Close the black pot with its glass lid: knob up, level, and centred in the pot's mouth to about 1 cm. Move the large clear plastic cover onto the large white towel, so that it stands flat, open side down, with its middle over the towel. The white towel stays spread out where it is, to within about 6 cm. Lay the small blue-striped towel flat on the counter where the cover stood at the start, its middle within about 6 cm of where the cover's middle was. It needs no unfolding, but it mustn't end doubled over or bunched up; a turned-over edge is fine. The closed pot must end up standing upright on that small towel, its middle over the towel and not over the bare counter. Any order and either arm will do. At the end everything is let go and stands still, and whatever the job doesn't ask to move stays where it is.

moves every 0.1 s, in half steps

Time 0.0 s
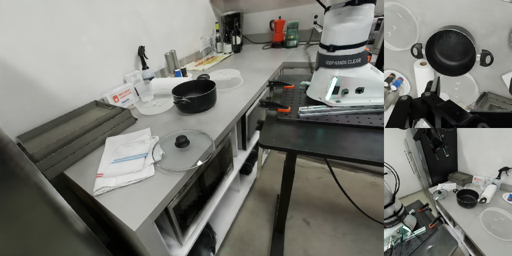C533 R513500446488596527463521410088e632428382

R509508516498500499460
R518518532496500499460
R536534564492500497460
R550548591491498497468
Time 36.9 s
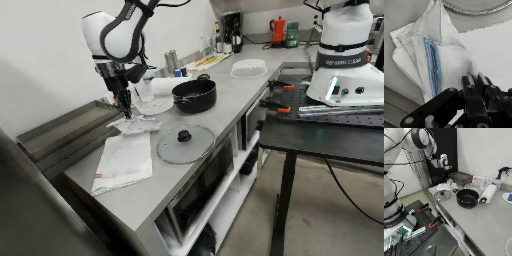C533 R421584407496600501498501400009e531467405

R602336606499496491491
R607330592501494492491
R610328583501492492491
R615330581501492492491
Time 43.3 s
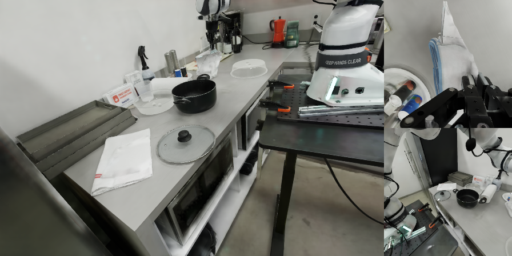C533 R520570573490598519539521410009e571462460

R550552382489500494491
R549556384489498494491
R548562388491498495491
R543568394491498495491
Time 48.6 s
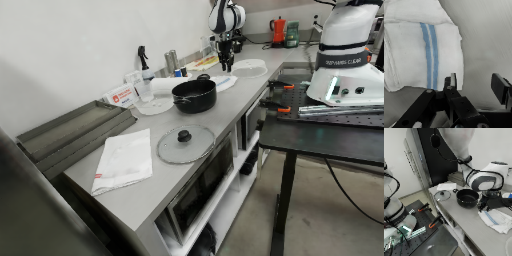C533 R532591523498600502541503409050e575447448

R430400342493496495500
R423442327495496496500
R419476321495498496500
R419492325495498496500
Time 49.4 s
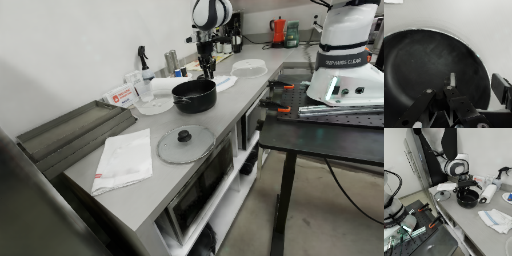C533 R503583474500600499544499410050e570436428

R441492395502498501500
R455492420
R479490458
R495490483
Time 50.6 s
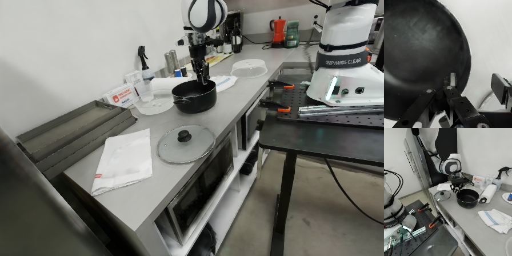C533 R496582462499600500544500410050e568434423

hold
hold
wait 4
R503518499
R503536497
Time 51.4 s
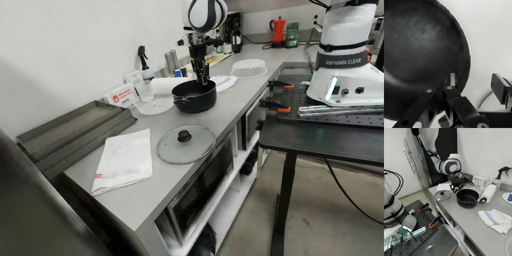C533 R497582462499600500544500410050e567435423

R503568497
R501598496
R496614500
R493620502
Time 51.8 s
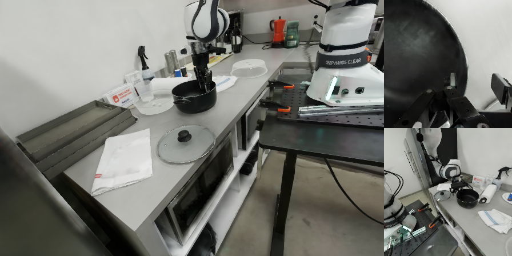C533 R499591461501600499544499410050e564438426

R487602506
R481580510
R477552511
R476530513
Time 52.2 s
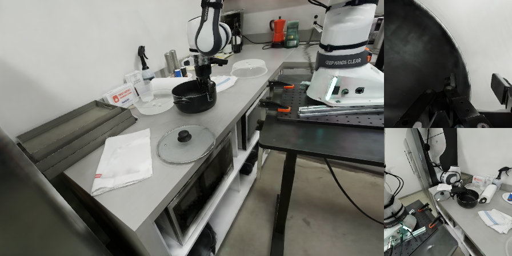C533 R500603460502600499544498410050e557445430

R477516511
R479510509
R482510508
R485510507
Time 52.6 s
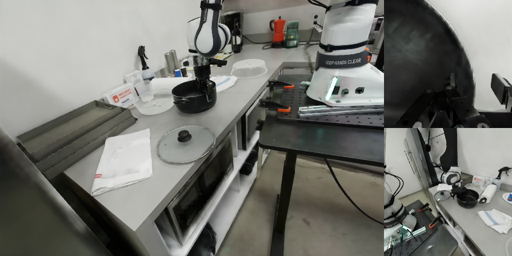C533 R498604461501600499545499410050e556446431

R487510506
R492510505
R495508502
R497504501
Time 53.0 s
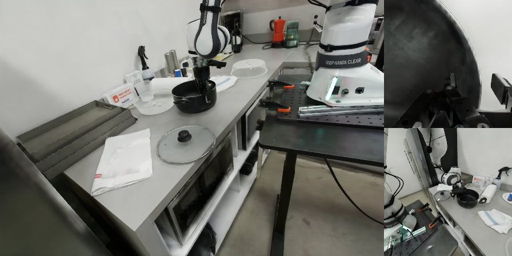C533 R497605461500600500544500410050e555447431

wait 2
R500496500
R502496501
R503496499
R503496499
R503496499
R503496499
R503496499
R503496499501500498460
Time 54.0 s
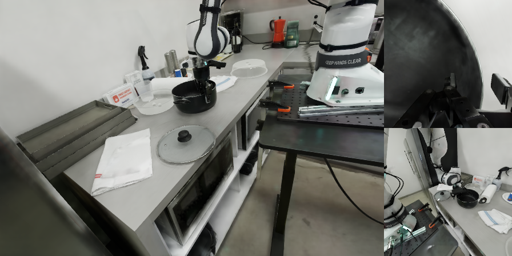C533 R497605461499600500544500410050e555448431

R503496499501500498460
R503496499499500497460
R503496499498500499463
R503496499498500499472
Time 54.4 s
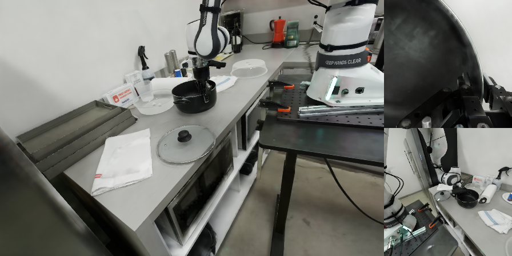C533 R497605461499600500544500410014e555448431

R503496499498500499481
R503498499498500499490
hold
hold
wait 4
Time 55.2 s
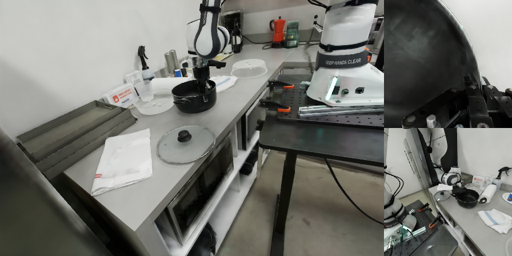C533 R497605461500600500544500410004e555447431

hold
hold
hold
hold
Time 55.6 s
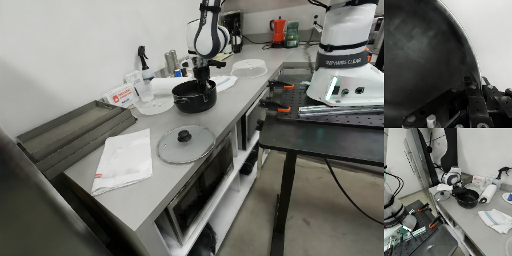C533 R497605461500600499544500410004e555447432

hold
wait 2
R501486498
R501472498
R504446501
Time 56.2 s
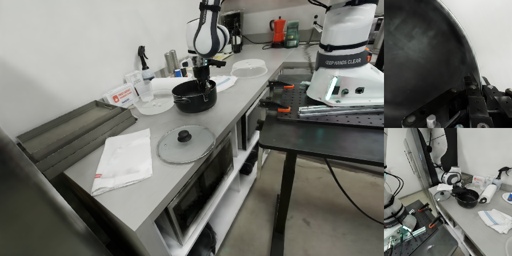C533 R497604461501600499544499410004e556446431

R507422505
R533406521502498501496
R560400533503494503496
R589412554505492504496
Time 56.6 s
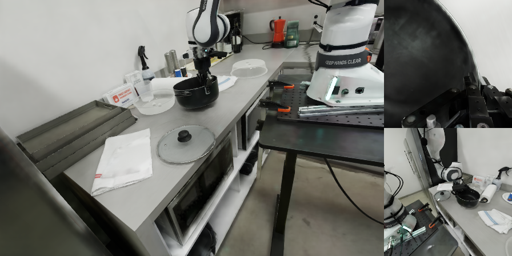C533 R500596462503600497545496411004e561441429

R606424571504490506496
R611444588504490506496
R605460596504490506496
R594470605506490507496
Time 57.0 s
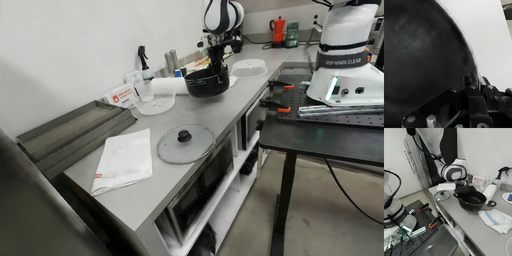C533 R520589475503600496550496413004e574435430

R581478611506488507496
R569480619506488507496
R561480629506488507496
R550480642509488505496
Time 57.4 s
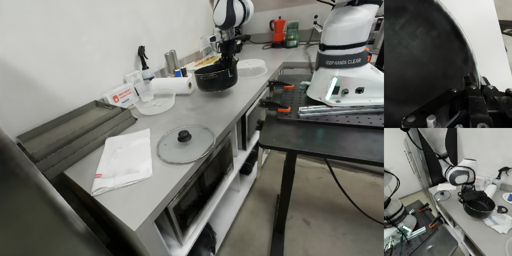C533 R534588490502600496554495416004e580435435

R541484654509488505496
R528492662509488505496
R522502666507488505496
R511518666505490504496
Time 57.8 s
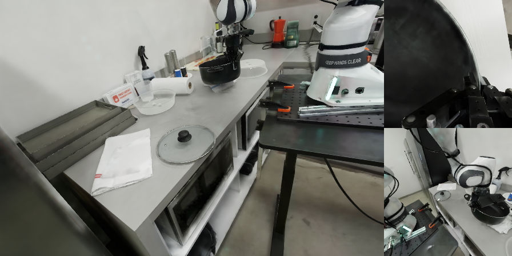C533 R543586508501600497559497419004e583438441

R504532663506490502496
R495552635506492502496
R487568604508494503496
R483566570506496502496
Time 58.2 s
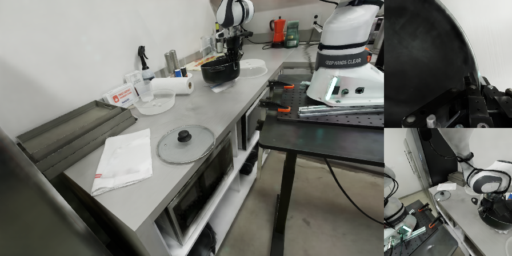C533 R545592523501600496561496421004e583445451

R481556551508498503496
R482542544509498503496
R483532541510498502496
R487528536510498502496
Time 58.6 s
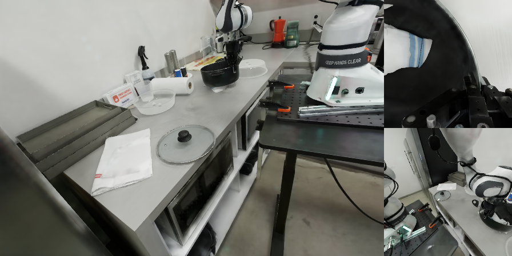C533 R544597525501600495562496421004e581449454

R488528532510498502496
R489526530510498502496
R490524528510498502496
R490524528508498501496
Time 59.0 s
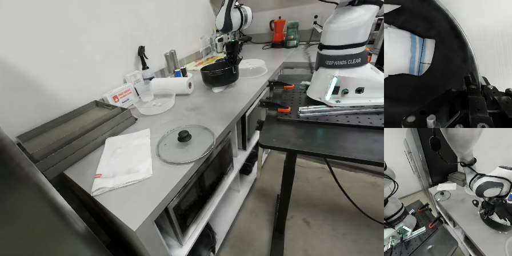C533 R544597525501600496562496421004e581450455

R490524528508498501496
R491522524508498501496
R496518518
R498514510
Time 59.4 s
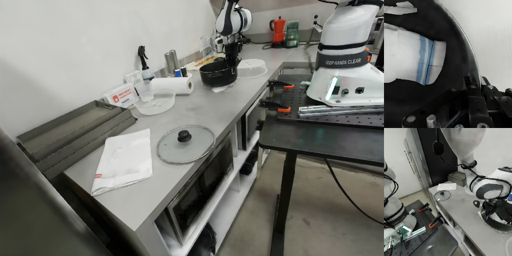C533 R543599528499600499562500422004e580451456

R501506503
hold
hold
hold
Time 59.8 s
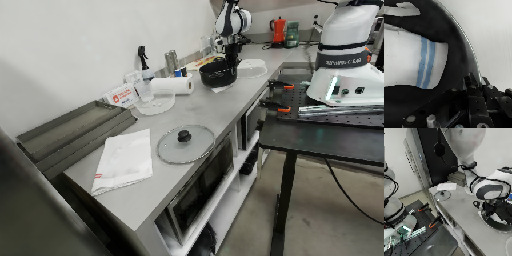C533 R543600529500600500563500422004e580452457

hold
R503498499500502500540
R503498499500502500540
R501498498500502500540
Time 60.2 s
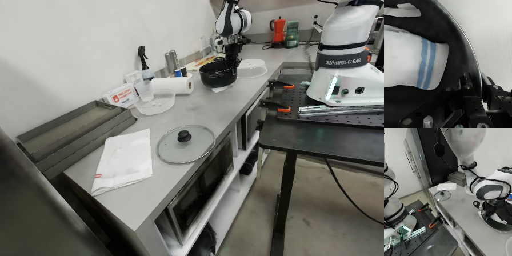C533 R543600529500600500563500422019e580452457

R500498496498502499540
R500498496498502499540
R500498496498500499540
R500498496498500499534
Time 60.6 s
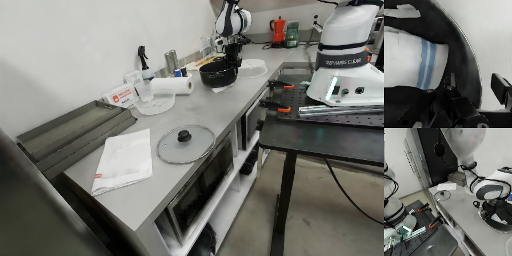C533 R543600529500600500562500422049e580452457

R500498496498500499525
R500498496498500499516
R500498496498500499508
R501498496
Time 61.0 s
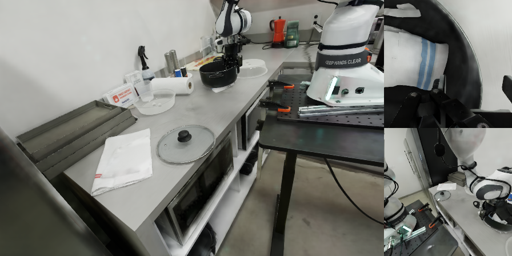C533 R543600529500600500562500422074e580452457

hold
hold
hold
hold
hold
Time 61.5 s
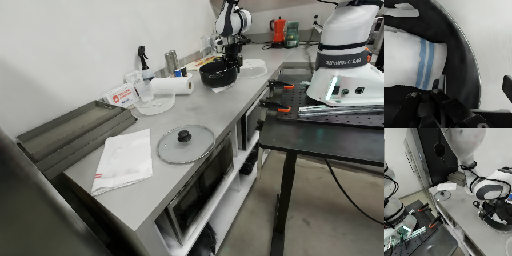C533 R543600529500600499562499422075e580452457

hold
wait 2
R500478500
R500458500
R498418495
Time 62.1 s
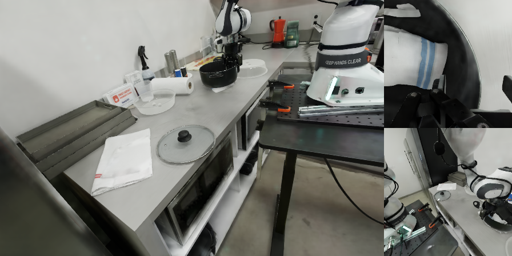C533 R543598529501600499562499422075e580451455

R494384487
R480378456
R469386427
R451422380
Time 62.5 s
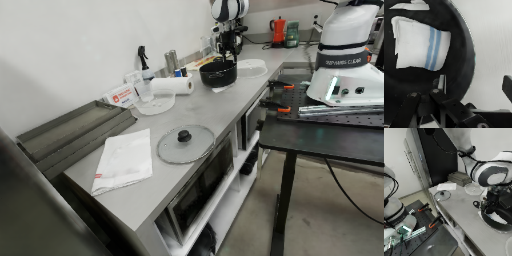C533 R538582526500600499562499422075e582442447

R435454346
R426478326
R421488322
R422492329
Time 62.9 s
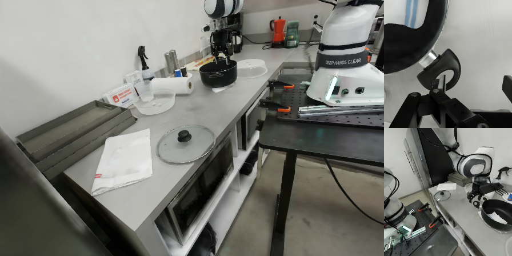C533 R525578502502600497562496422075e580436436

R424492336505500504500
R425498340507500505500
R426502343507502505500
R425508345507502505500
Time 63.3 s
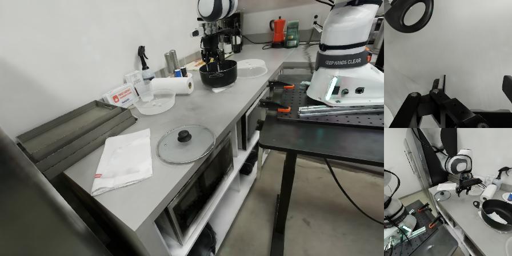C533 R513578481502600497563496422075e578432429

R423514344505502504500
R420516347504500506500
R419518349504500506500
R417520350504500506500
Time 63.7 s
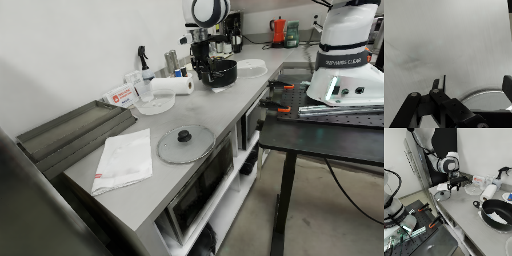C533 R499579454503600498563497422075e572432422

R415524349504502506500
R411530348502502505500
R408532349500502506500
R401534351500502506500
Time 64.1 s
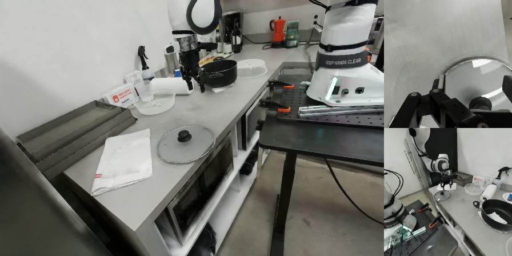C533 R488581430503600500563498422075e566433416

R396536353500502506500
R400536361
R405536369
R423532397
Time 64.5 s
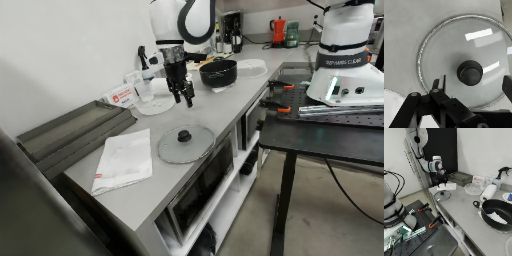C533 R475584408500600500562500422075e558437411

R437530422
R460524458
R476518483
R488514498
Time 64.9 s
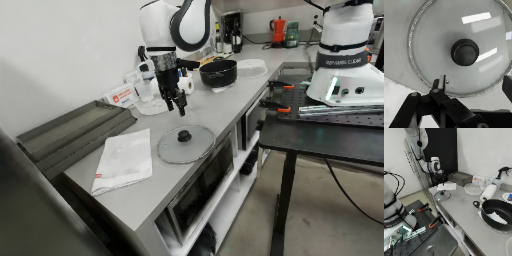C533 R469586400500600500562500421075e553441410

R494512504
R497510501
R500506500
R499504497
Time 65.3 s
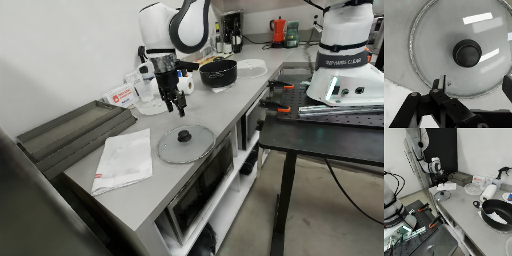C533 R468587401500600500562500421075e552441410

hold
hold
hold
hold
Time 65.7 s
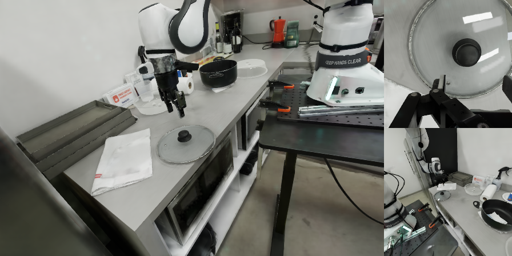C533 R468587401500600500562500421075e551442410

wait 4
R506518502
R509538505
R514576509
R516610510
R511622504
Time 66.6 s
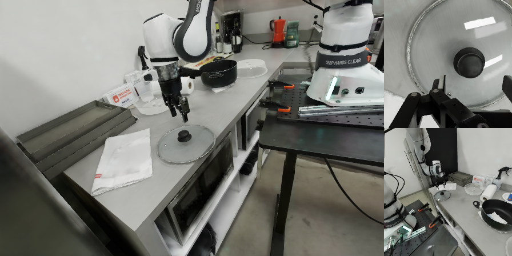C533 R471596403501600501562500421075e548446410

R506622500
R497596497
R487570495
R482538496
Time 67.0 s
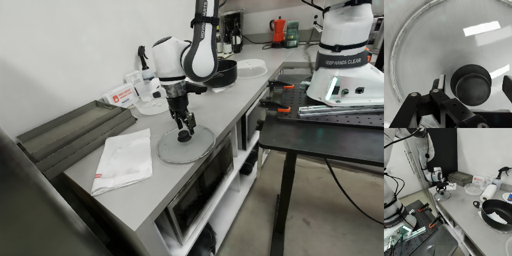C533 R473611403502600500562499421075e540454411

R482518496
R484504496
R488500498
R491500497
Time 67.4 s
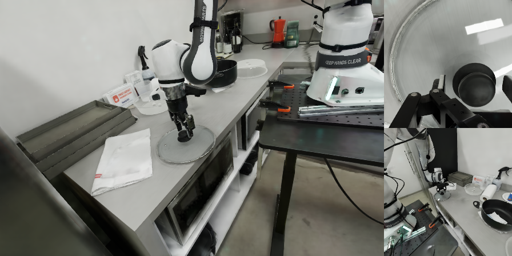C533 R472612403502600500562499422075e539456411

R492502497
R494502498
R499502497
hold
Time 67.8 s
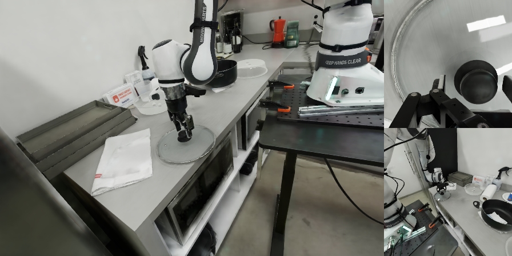C533 R471612403500600500562500421075e539456411

hold
hold
hold
hold
hold
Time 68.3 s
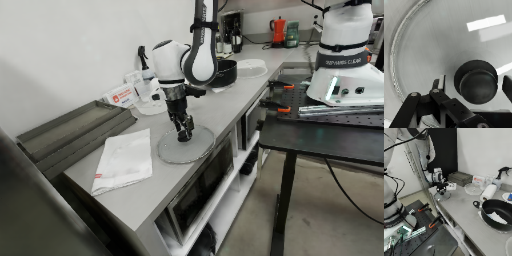C533 R471612403500600500562500421075e539456411

R502500501500500500460
R502500501500500500460
R502500501500500500460
R502498501500500500460
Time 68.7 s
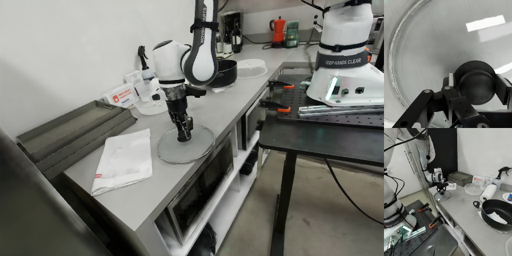C533 R471612402500600500562500421050e539456411

R500498500500500500460
R499498502500500500460
R499498502500500500460
R499498502500500500460
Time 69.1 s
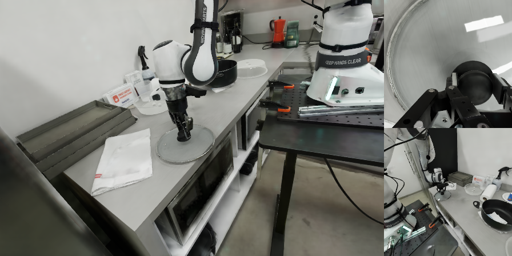C533 R471612402500600500562500421046e539456411

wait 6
R499482502
R500464500
R506434517
R511406534
R531384573
R548374607
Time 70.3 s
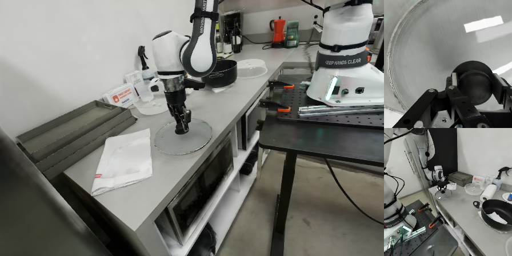C533 R471604408498600500561501421046e544451414

R564378634
R572388646498496495490
R577398645498496495490
R575406638498496495490
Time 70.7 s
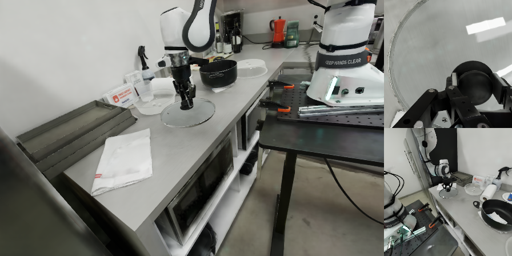C533 R479590433499600501560502420046e557441421

R572408633497496497490
R567408631497496497490
R565410630495494496490
R562412634495494496490
